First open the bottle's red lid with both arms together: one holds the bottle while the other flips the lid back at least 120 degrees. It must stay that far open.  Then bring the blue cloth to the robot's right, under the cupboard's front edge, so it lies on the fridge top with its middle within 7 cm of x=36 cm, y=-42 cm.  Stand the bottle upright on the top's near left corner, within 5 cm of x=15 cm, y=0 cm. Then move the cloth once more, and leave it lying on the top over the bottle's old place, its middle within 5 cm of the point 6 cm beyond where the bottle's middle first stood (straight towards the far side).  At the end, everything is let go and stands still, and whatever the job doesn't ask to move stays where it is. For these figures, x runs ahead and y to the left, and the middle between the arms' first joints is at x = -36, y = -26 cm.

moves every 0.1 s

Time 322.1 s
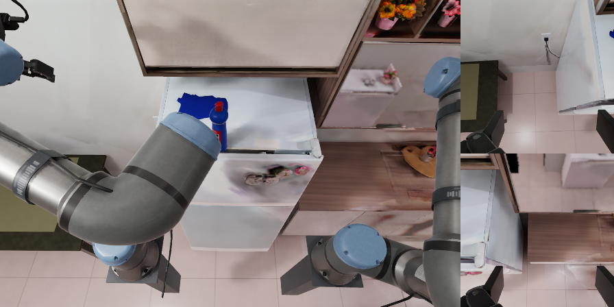C558 R650636384502587550600498500087 L371636390500588548600502496088

R487502501499497499460 L508505501502502499490
R475505503498494499460 L517510502503504498490
R453509505497489498460 L532518503506507497491
R442511506496487497472 L540523504507509496500
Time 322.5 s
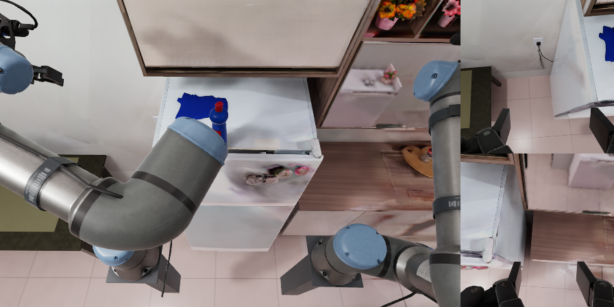C558 R639638385499588547600496509051 L379641390505586551600500490077

R432513507495484496487 L549527504509511495500
R431513507495484496500 L551528505509512495500
R430514508495484497500 L553529504510513494500
R429513507495484497500 L553530505509513494500
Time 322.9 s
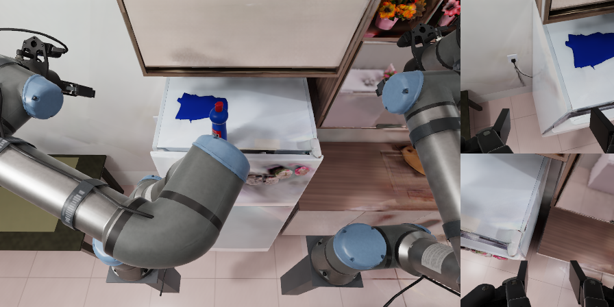C558 R614643389494591541595493529043 L398651391520578559597495475077

R430514508495484497500 L552530505509512494500
R430514507495484496500 L553530505509512495500
R430514508495484496500 L553530505510512495500
R429513507495484496500 L553529504510513495500
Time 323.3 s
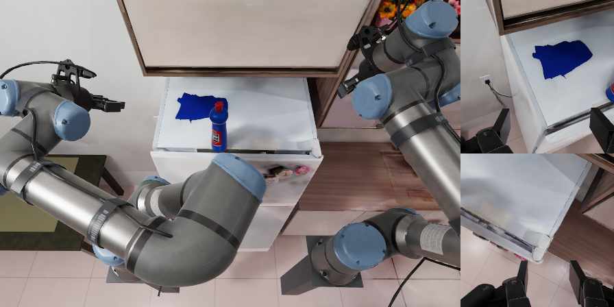C558 R588648392490594533587492549043 L417662392535569563591492459077

R429512508495484497500 L553529504510512494500
R430513508495484497500 L553529504510512494500
R430513508495483497500 L553530505509512494500
R430513508495483496500 L552529505509513495500
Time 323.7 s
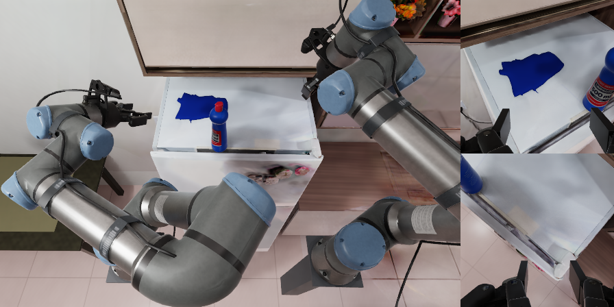C558 R563653396488596524574492566043 L436673393550558564583491445077

R429512508495483496500 L553530504509513495500
R429513508495484496500 L553530504510512494500
R430513507495484497500 L553530505510512494500
R430514507495484497500 L552530505510513494500
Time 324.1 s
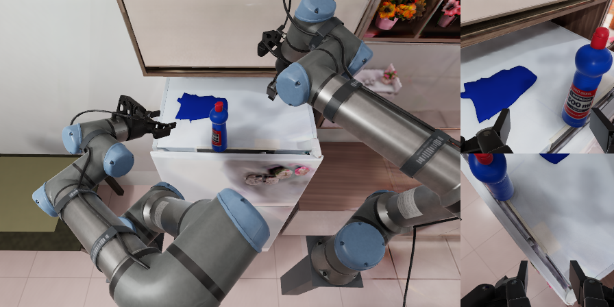C558 R537658400488598516559494581043 L456684394564546562572493431077

R430515508495484497500 L552530506510514494500
R430516509495484496500 L552531507511514493500
R434517509495485496500 L548530508511514493500
R437518509495485497500 L542528507510513494500
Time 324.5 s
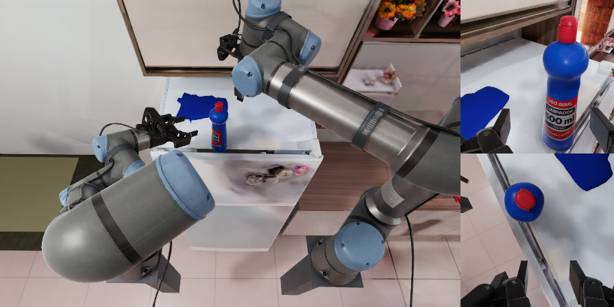C558 R512664404491599507542497591043 L474695397577532555558498419077

R452515507496489498500 L530520506507510495500
R465511505497492498500 L523515504505507496500
R484505502499496499500 L511507502502504498500
R492502501 L505503501
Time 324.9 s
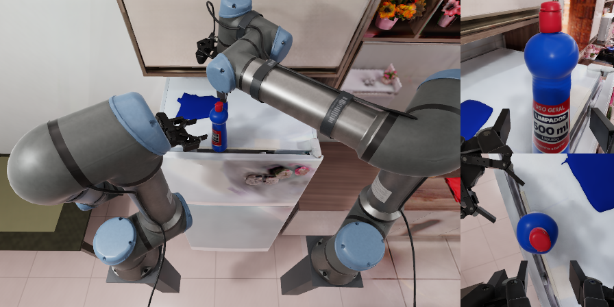C558 R501668406492600503533500595043 L481700398583526549551500414077

hold
hold
hold
hold
R496502500499502499500 L509500505
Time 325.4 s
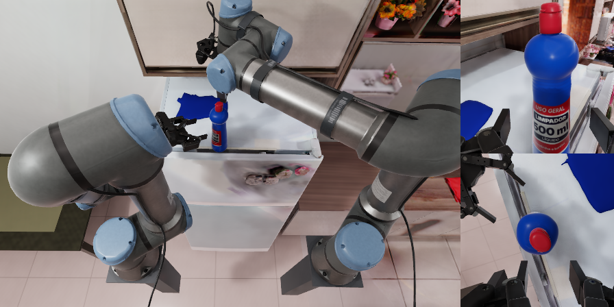C558 R501668406492600503533500595043 L481700398583526549551500414077

R496502500 L512499505
R493505499499502497500 L522500509498500500500
R490507499499503496500 L527502514
R485510499498505494500 L537507520497500500500
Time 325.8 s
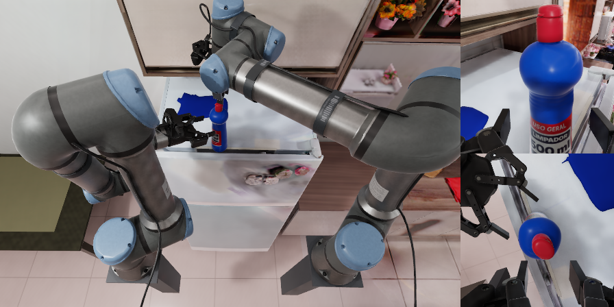C558 R498670405496600502536500593043 L489700402583527549551499414077

R487509499498505495500 L533509519
R490508499499503496500 L528509517
R496504500 L514505509
R498502500 L506502503
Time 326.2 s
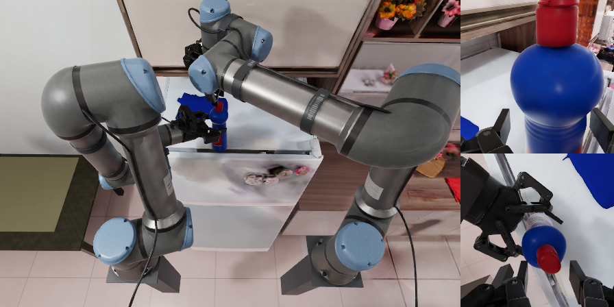C558 R494672405500600500539500592043 L498703407583528549551498414077

hold
hold
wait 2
R500507500 L500500500500499500460
R501514500 L500500500500499500460
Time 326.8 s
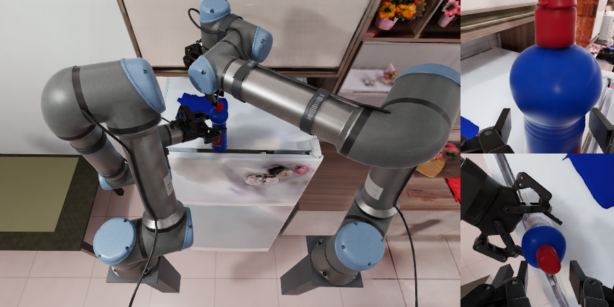C558 R494673405500600500539500592043 L498702407583528549552498414068

R501517500 L500501500500500500460
R501514500 L501501500500500500460
R500508501 L500500501500500500460
R501504500 L500500501500499500460
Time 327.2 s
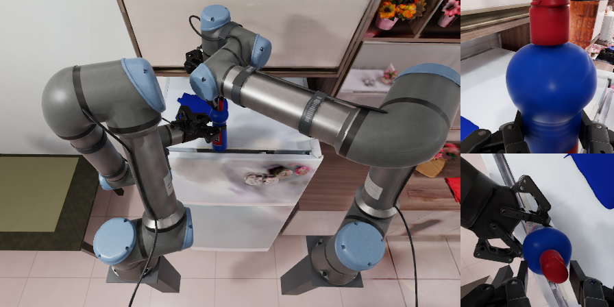C558 R494677405500600500539500592043 L498703407583528549551498414048

L500501501500500500460
L500500501500500500460
hold
hold
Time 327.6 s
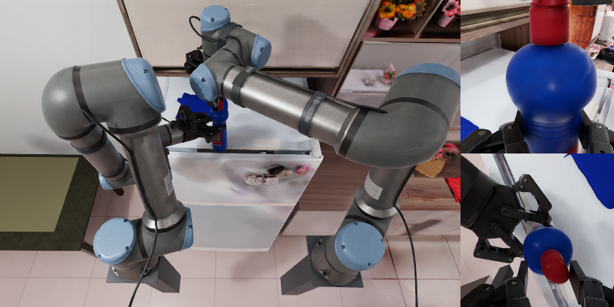C558 R495678405500600500539500592043 L498703407583528549551498414048

hold
hold
R501499503499502500460
R501499505499504500460
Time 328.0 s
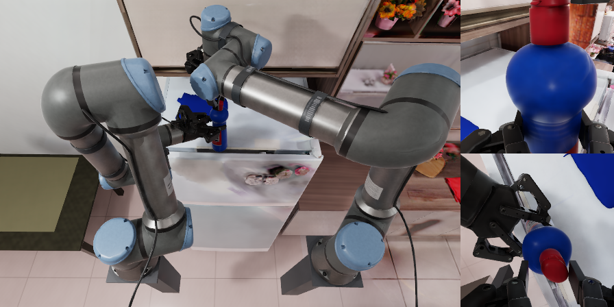C558 R495677406500600500540500591034 L498703407583528549551498414048

R501499505499503500460
R500501501500501500473
R500501500501500501475
R499501500501501503475
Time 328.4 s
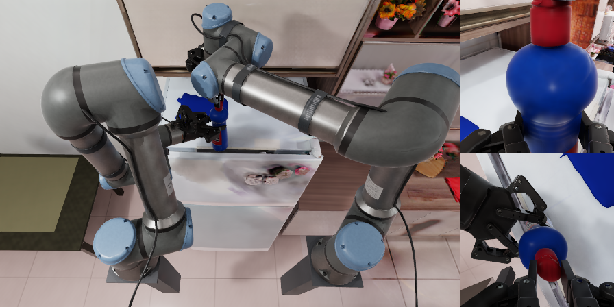C558 R495677406499600500542500591025 L498703407583528549551498414048

R500500500504500510475
R500499500507500517490
R500498500511500525490
R500497500512500528490
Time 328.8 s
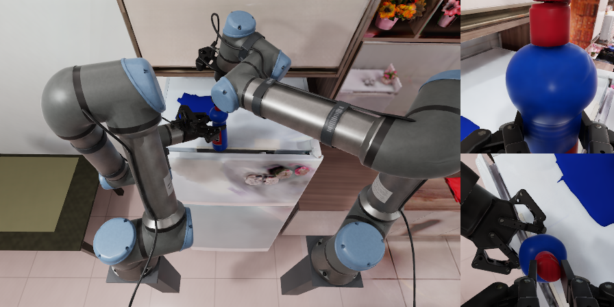C558 R495676407476597511542500591025 L498703407583528549552498414048

R501497499513500530490
R501497499513500530490
R502497499512500529490
R502497499512500529490
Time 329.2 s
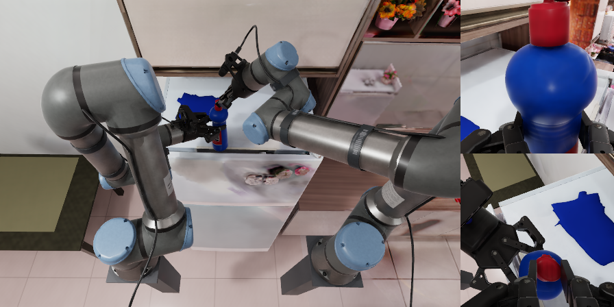C558 R496675406443578527542500591025 L498703407583528549552498414048

R502498499510500523490
R501498499508500519490
R500500500504500509490
R500500500501500504490
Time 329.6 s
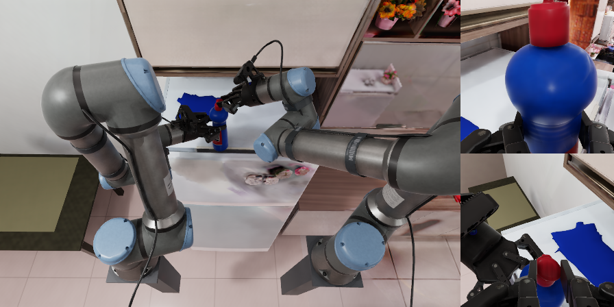C558 R496675406429561533542500591025 L498703407583528549551498414048

hold
hold
hold
R499500500501500501514
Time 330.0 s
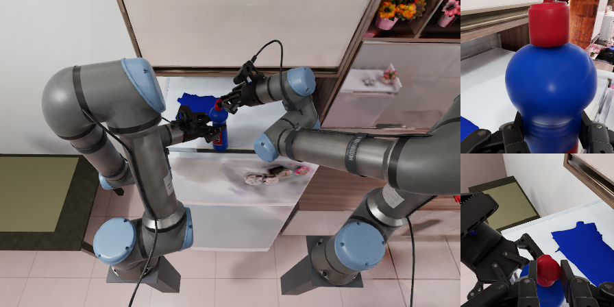C558 R496675406429562533542500591025 L498703407583528549551498414048

R500500500501500503513
R490495504499500499513
R482491507497500494507
R484489517497500492500
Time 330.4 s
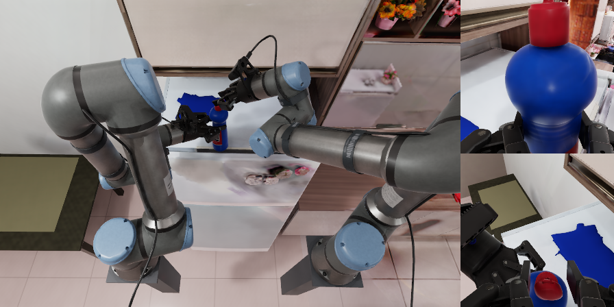C558 R492672408430564532542500591038 L498703407583528549551498414048

R496493523498500495500
R515498514
R526499499
R529506489
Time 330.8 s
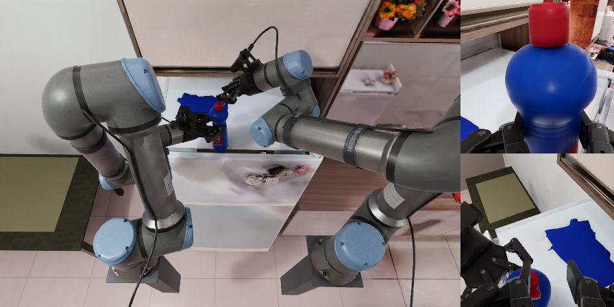C558 R498671411432567531542500591038 L498703407583528549551498414048

R524510490
R514501488
R508488485
R500476484
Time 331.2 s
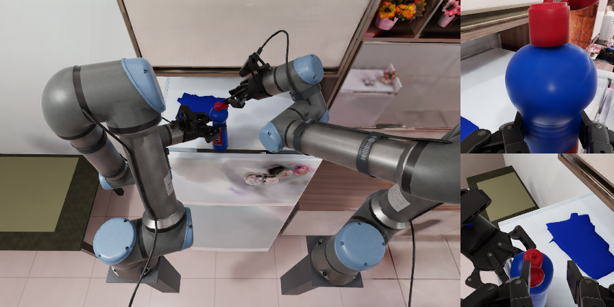C558 R502670407432567531542500591038 L498703407583528549551498414048

R498475485
R497483491
R499492496
hold
